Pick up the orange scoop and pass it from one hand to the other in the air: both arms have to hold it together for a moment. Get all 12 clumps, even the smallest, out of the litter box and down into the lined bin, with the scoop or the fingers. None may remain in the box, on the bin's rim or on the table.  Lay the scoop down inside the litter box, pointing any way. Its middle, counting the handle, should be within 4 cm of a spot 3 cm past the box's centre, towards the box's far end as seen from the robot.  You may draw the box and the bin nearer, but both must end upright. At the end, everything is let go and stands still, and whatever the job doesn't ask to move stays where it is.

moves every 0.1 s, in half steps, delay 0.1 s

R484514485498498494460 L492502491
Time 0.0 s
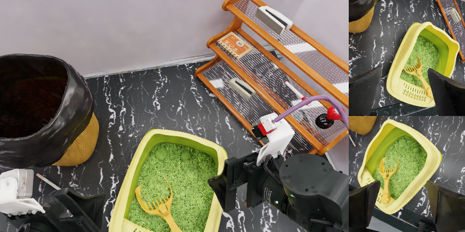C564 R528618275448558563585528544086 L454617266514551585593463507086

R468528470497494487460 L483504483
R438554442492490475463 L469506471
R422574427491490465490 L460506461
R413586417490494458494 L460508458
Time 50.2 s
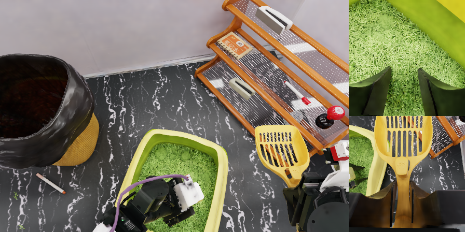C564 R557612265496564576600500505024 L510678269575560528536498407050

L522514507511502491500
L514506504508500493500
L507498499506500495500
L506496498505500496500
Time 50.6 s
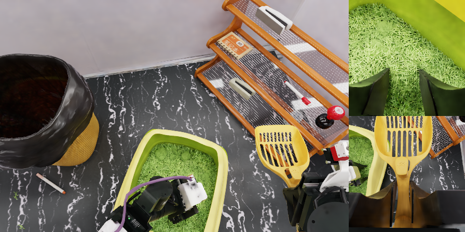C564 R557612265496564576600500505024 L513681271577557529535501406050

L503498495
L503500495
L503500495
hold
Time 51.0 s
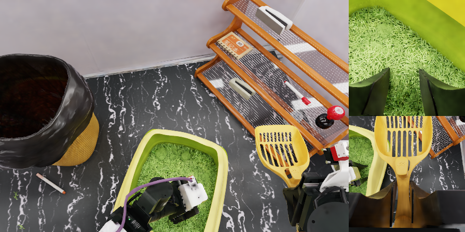C564 R557612265496564576600500505024 L513681271578556529534501406050

hold
hold
hold
hold
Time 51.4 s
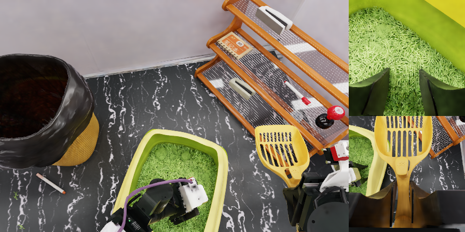C564 R557612265496564576600500505024 L513681271578555529534502406050

hold
L499500498499500498460
L499500498499500498460
L499500498499500498461
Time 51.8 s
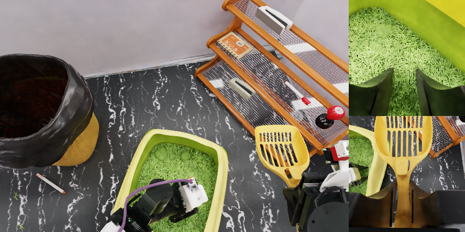C564 R557612265496564576600500505024 L513681270578555530534502406014

L500498500499500498486
L500498500499500498487
L500498500500500500486
hold
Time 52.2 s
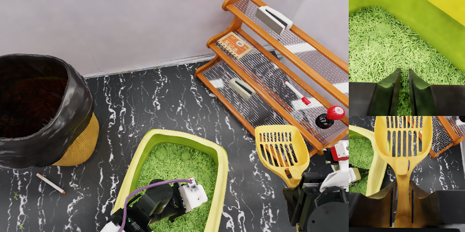C564 R557612265496564576600500505024 L513681270578555530535502406014

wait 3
L490474498
L481450493
L461408489
L447376485500498500490
L427360495497488503490
L417360506494478505490
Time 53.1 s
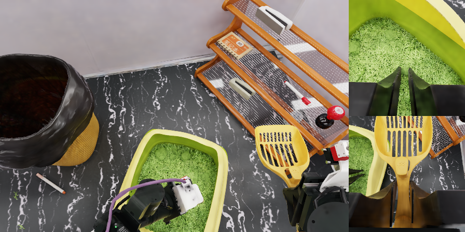C564 R557612265496564576600500505024 L509666270579552533537503407014

L411362520491468508490
L403370529487458509490
L391382537484452509490
L384390541482448510490
